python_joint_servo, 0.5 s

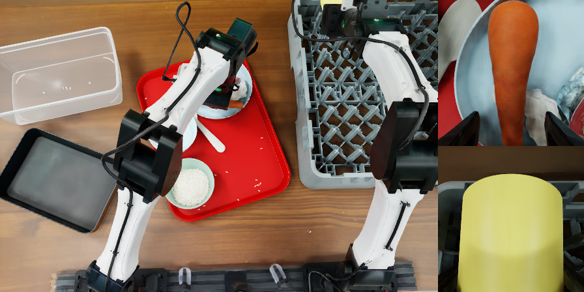R joints -3 127 104 -22 0 -2, 599 -277 134, 70 -1 -71, -3 -100 -1, 66. L joints -29 140 124 -72 -8 -104, 432 28 62, 11 10 -99, 96 -26 8, 50. Camera 40 23 891, 30 0 -95, -3 -100 -1
right.servo_j([-0.060, 2.224, 1.814, -0.379, 0.003, -0.036])
right.gripper.move(0.066)
left.servo_j([-0.502, 2.435, 2.163, -1.260, -0.145, -1.822])
left.gripper.move(0.050)

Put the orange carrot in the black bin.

right.gripper.move(0.026)
left.servo_j([-0.468, 2.453, 2.025, -1.144, -0.187, -1.799])
